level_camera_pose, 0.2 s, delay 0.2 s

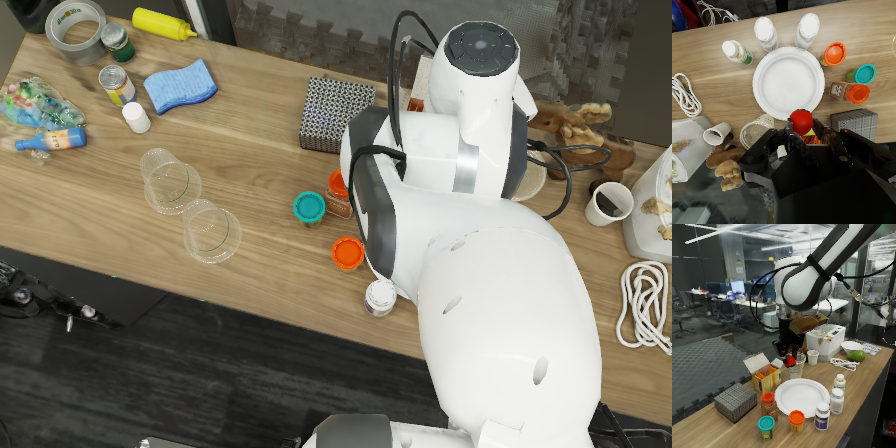R 148 908 355, 3 100 1, -92 3 39, 36. Camera 1082, 0 96 30, 100 0 0
R537727339503600501408503539036

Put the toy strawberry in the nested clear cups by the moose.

R551725343500600500405500532000
